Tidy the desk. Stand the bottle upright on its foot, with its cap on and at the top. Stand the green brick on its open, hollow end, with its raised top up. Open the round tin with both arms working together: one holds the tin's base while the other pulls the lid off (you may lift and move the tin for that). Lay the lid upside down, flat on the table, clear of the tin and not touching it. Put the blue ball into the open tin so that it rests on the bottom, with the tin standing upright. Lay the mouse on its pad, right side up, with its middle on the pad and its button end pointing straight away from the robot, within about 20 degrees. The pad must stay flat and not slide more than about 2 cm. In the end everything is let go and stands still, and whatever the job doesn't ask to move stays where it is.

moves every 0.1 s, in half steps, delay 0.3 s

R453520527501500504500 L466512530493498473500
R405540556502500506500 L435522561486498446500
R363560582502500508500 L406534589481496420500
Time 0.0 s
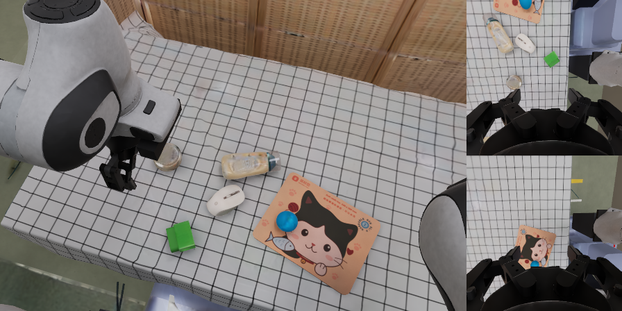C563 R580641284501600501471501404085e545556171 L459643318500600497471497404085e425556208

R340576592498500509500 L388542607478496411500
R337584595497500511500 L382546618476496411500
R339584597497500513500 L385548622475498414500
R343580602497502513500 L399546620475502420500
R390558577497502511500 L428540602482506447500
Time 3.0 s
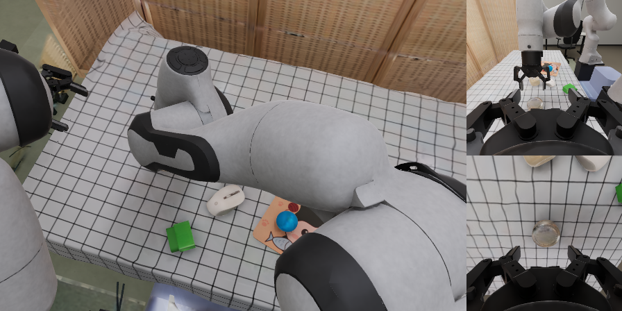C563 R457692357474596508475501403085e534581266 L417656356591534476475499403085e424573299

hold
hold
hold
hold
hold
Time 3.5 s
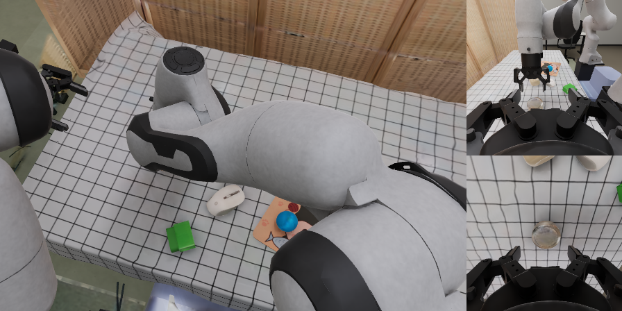C563 R457693357475597507474500403085e533582267 L417656356591534476475499403085e424573299

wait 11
R495522497
R490546494
R486566493
R482580496
R480582503
R478576510
R477566516505502505500
R477558521505502505500
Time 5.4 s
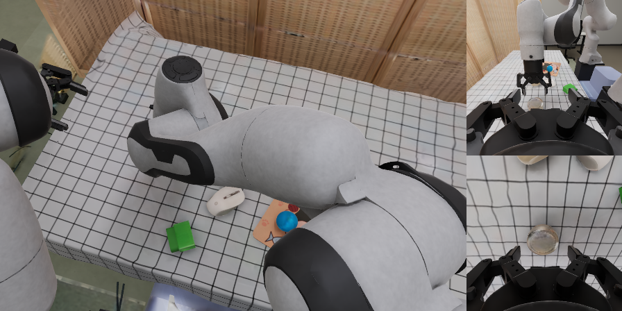C563 R456700355477597505475499403085e532585268 L417656356591534476475500403085e424573299

R479540522505502505500
R481526522505502505500
R485516521505502503500
R486514518505500503500
R486512516
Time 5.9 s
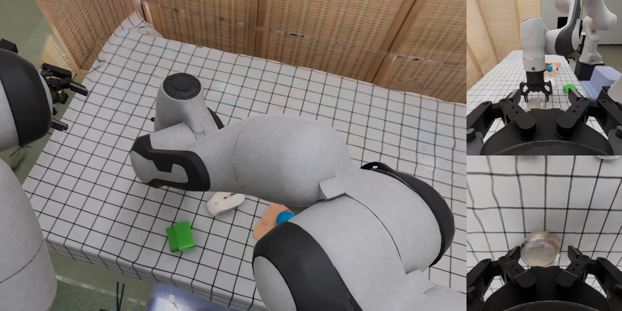C563 R455710354476597504475498403085e530590271 L417656356591534476475500403085e424573299

R488512516
R489512513
R492510510
R496506507
R499502504
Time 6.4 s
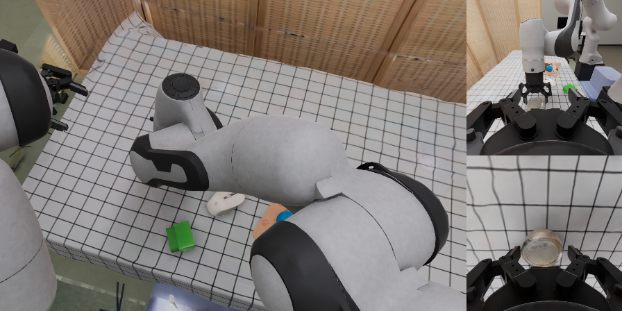C563 R454711356476597505475499403085e530591272 L417656356591534476475499403085e424573299

hold
R502496499
R501496498
R501498498
R501498496
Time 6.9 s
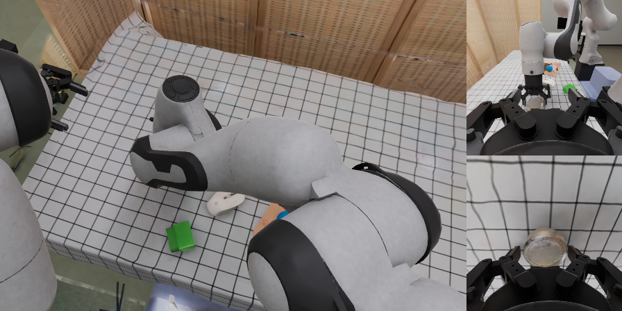C563 R453712357475597506475500403085e529593272 L417656356591534476475499403085e424573299

R501498496
R501498496
R501498498
R503498497
R503498497
R503498497
R503498497
R503498497
R503498497
R503498497
R503498497500500500460
R503498497500500500460
R503498497500500500460
R503498497500500500460
R503500495500500500460
R501500498500500500460
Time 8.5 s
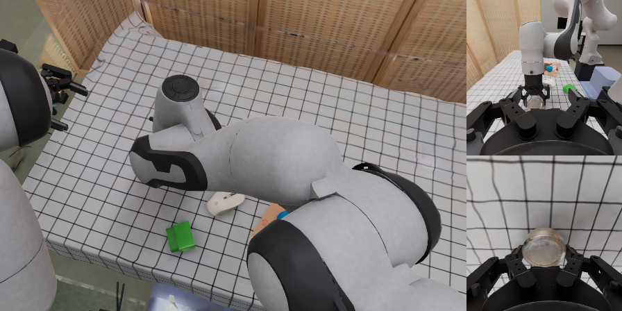C563 R453712357475597507475500403072e529593272 L417656356591534476475499403085e424573299

hold
hold
hold
hold
R506464498
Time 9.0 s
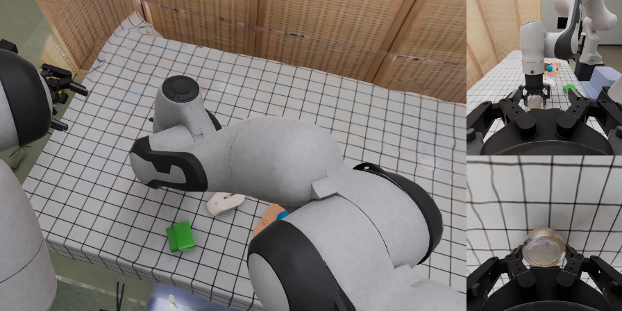C563 R453712357475597506475500403072e529592272 L417656356591534476475499403085e424573299

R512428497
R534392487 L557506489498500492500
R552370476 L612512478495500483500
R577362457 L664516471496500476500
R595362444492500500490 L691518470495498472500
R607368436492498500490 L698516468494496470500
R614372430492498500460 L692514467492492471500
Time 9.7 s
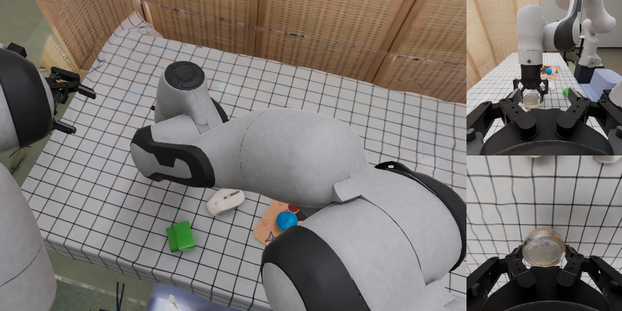C563 R457698358475596510474503403071e533584267 L425657354592530474473499404085e426572298

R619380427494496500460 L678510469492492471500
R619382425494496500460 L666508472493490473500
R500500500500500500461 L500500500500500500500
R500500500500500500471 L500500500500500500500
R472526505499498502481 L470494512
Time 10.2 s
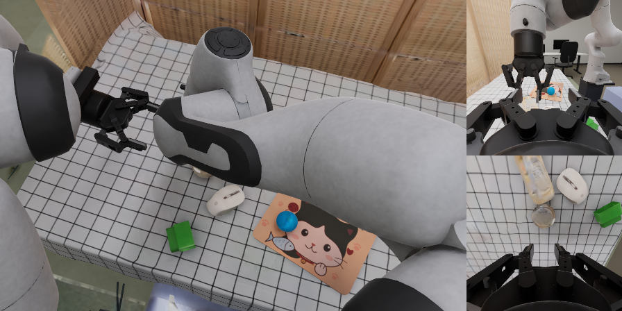C563 R478674352475596509473503404034e544566254 L462661347595511471471499404085e434568295

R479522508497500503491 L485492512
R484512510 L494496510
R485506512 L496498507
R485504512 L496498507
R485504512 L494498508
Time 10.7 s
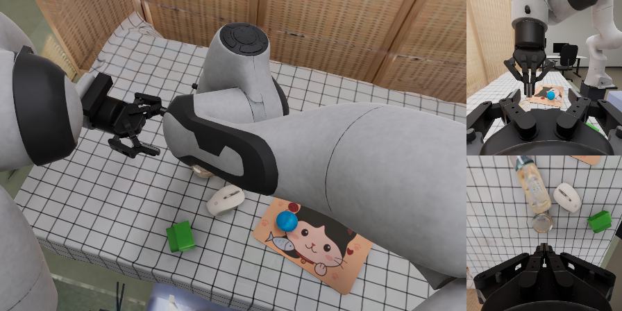C563 R482671350476597510474503404001e546561248 L466661345595509470470498405085e436567294

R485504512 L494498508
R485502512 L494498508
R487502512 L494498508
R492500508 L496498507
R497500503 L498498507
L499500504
